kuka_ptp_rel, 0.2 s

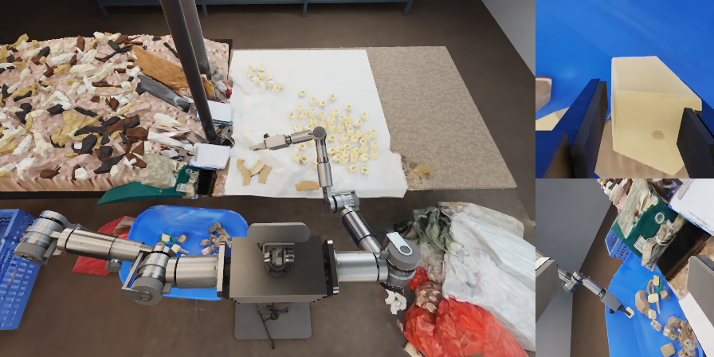R joints 157 -104 -83 -46 62 94 -7, 553 78 502, -6 96 -28, 49 -21 -84, 61. L joints -59 18 159 -121 -13 -10 73, 90 544 96, -18 -40 -90, -47 84 -28, 26. Camera -151 29 1518, 47 -1 -88, -2 -100 0

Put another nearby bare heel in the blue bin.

R: PTP_REL {A1 -2.24, A2 2.58, A3 1.95, A4 -6.11, A5 -6.89, A6 3.17, A7 -4.18}
R: GRIP(60.1)
L: GRIP(15.3)
